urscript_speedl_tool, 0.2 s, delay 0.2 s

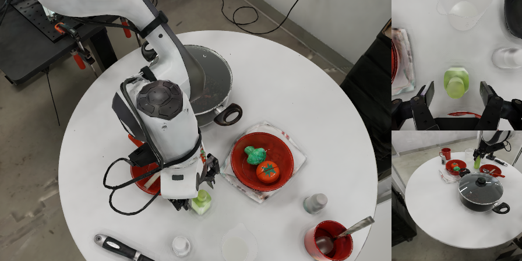R 5 689 181, 18 97 -18, -73 1 -69, 73. Camera 774, -1 89 46, 100 1 0

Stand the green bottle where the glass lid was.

speedl(in_tool([-0.002, -0.003, 0.002, 0.00, -0.01, 0.00]), a=5)
rq_move(45)
